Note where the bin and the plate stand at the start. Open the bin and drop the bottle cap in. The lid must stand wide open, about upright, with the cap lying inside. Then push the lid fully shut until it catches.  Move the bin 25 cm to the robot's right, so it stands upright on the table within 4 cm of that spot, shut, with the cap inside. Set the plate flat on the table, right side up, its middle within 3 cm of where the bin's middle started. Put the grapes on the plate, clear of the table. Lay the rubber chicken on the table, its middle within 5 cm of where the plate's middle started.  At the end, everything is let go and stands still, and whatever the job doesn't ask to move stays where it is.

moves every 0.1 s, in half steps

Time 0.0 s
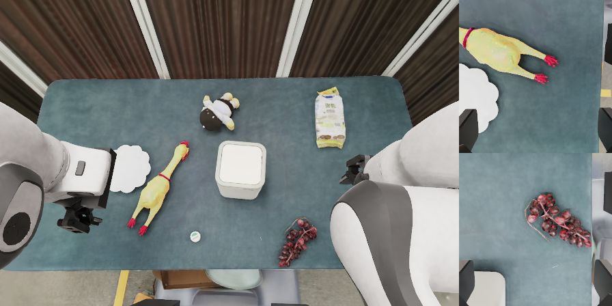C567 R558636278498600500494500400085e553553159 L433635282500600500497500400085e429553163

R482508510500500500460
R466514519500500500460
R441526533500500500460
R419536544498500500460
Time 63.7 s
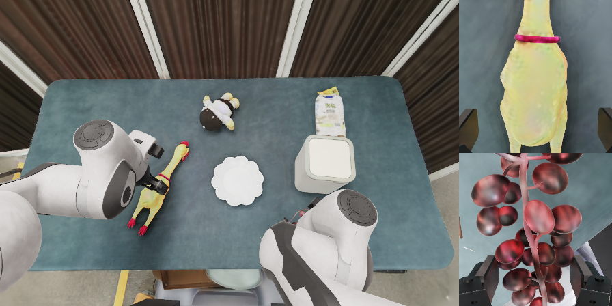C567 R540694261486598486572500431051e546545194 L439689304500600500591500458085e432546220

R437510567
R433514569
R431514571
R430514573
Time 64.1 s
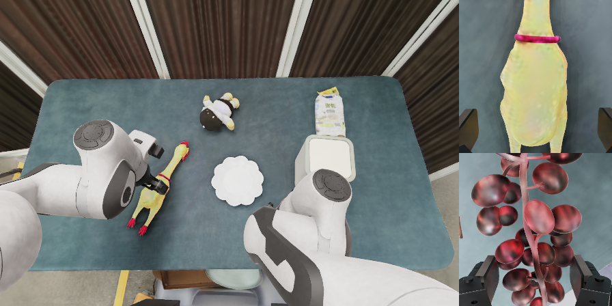C567 R531695271486598486572500431051e547545205 L439689304500600500591500458085e432546220

R447512555
R447510557
R447510559
R439508569
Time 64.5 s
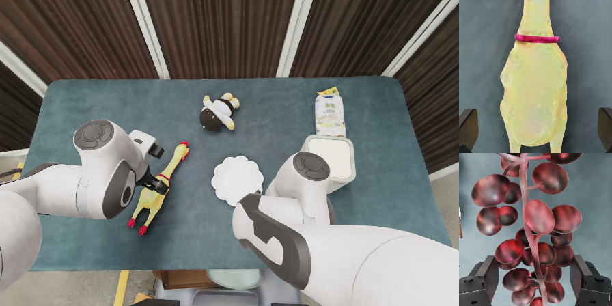C567 R523696280486598485572500431051e549546215 L439689304500600500591500458085e432546220

R449506553
R445508557
R443510559
R435508569
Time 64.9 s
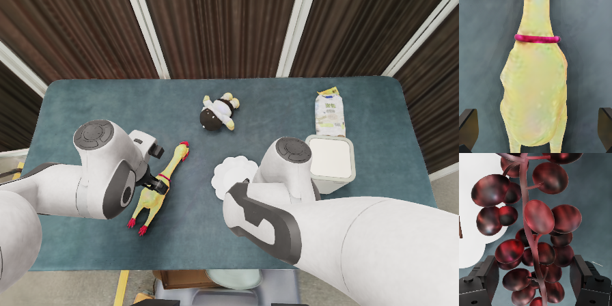C567 R516697288486598485572500431051e550549224 L439689304500600500591500458085e432546220

R449506553
R447508557
R449508559
R451506561
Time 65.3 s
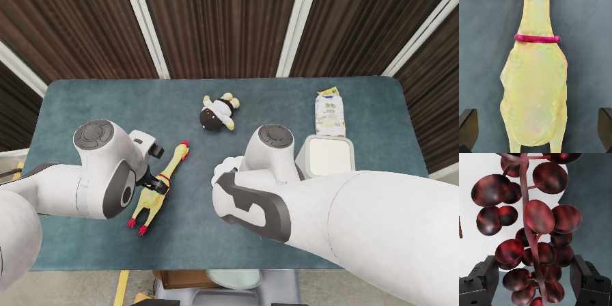C567 R508698297485598486572502431051e550552232 L439689304500600500591500458085e432546220

R451514559
R459522553
R471522539
R483528526496502496490
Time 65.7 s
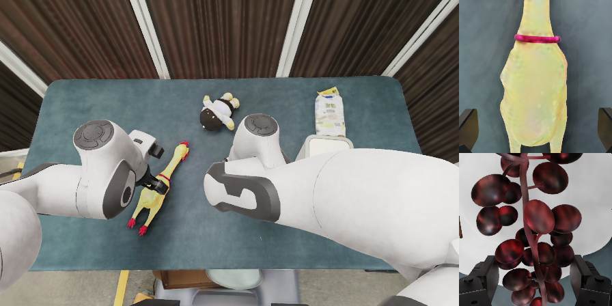C567 R501701304484598486572502431051e549557239 L439689304500600500591500458085e432546220

R490528518
R496526514
R498518512
R498516510
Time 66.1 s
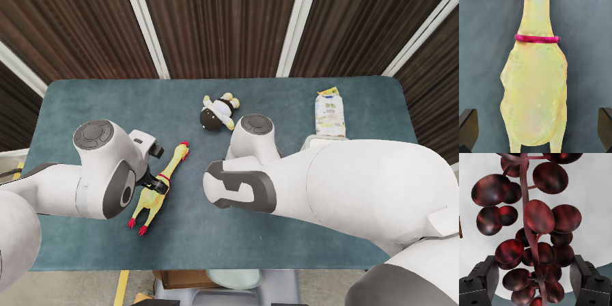C567 R500705305484597484572501431051e549560244 L439688304500600500591500458085e432546220

R500514510
R500512508
R502512508
R502512508
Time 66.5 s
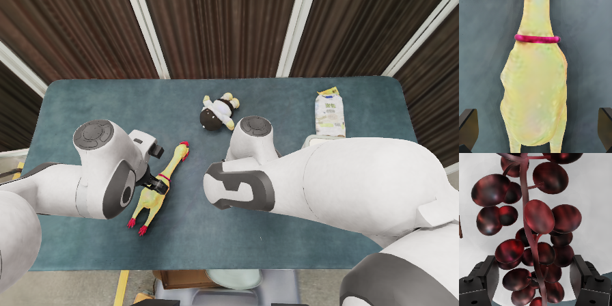C567 R500707305484597484572501431051e549561246 L439688304500600500591500458085e432546220

R502510508
R504510508
R504510508
R504510508
R504510508500504496517
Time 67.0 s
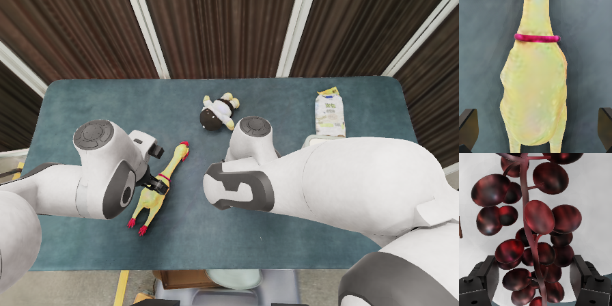C567 R500707305484598485572501431051e549561246 L439689304500600500591500458085e432546220

R504510508500504496517
R504510506500502498517
R504510506500502498514
R502504504
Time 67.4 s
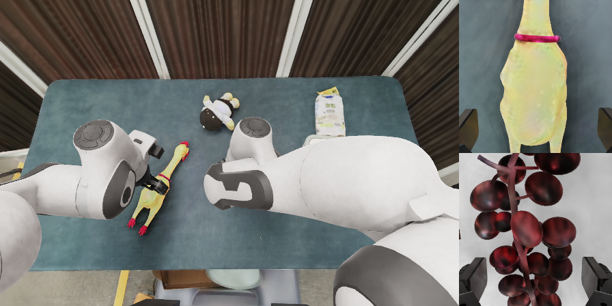C567 R500709306485598485572500430068e548562247 L439689304500600500591500458085e432546220

R498496504
R496490502
R498488500
R500490498
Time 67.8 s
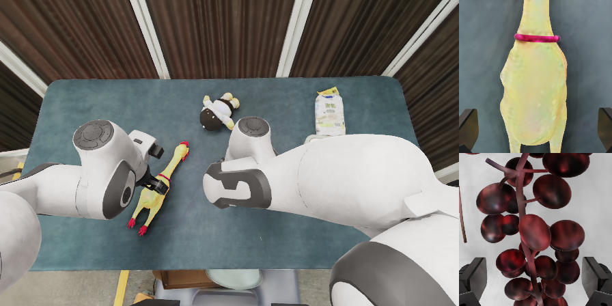C567 R500710307485598485571500430068e548563248 L439688304500600500591500458085e432546219

R504492496
R506492494
R506492494
R506492494
R506494494
R506496492
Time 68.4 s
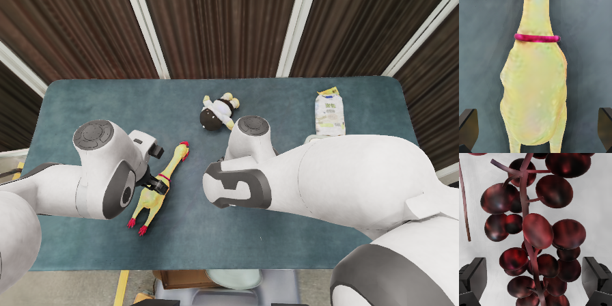C567 R500709307485598485571500430068e548563247 L439688304500600500591500458085e432546219

R506498492
R504500492
R504500494
hold
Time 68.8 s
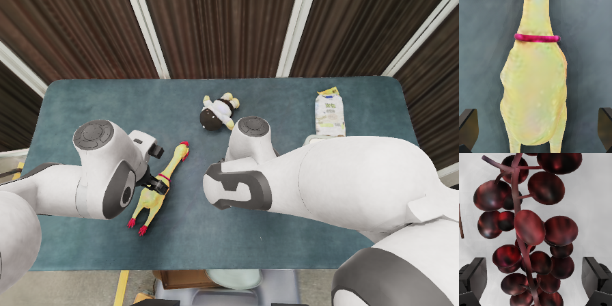C567 R500709306486598485572500430068e548562247 L439688304500600500591500458085e432546219

hold
hold
hold
R500484502 L498520502500496500500
R498466502 L496540506500494500500
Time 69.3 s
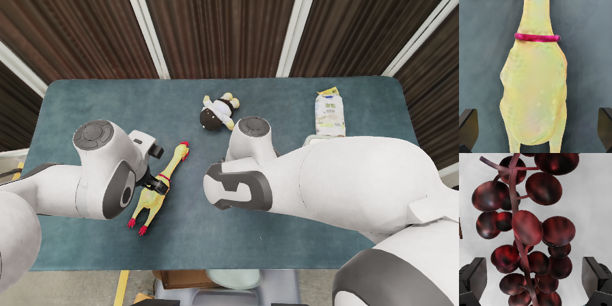C567 R501708306486598485571500430068e548561246 L439689304500600500591500458085e432547220

R498438502 L496564508500494500500
R496414500 L498586512
R494422498 L498580512
R492416496 L500580512
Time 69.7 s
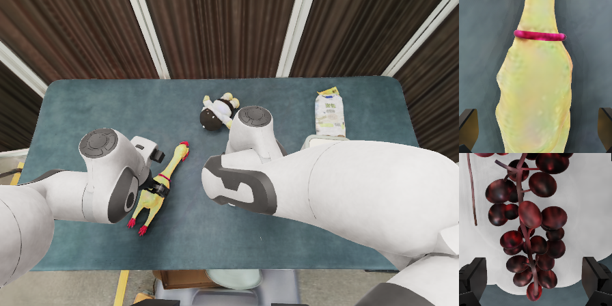C567 R501698307487598485572499430068e548557240 L438696303500600500592500460085e432548226

R490414492 L500572514
R490424490 L500562518
R490432490 L500554520
R490456492 L500544520
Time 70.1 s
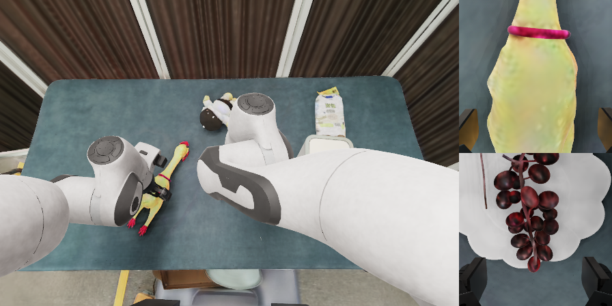C567 R501687307488598486571498429068e548553232 L438703302500600500592500460085e433551232

R490478492498498506500 L500538522
R488496492498498506500 L500532522
R488504494498498506500 L500528520
R486504494498498508500 L500526520
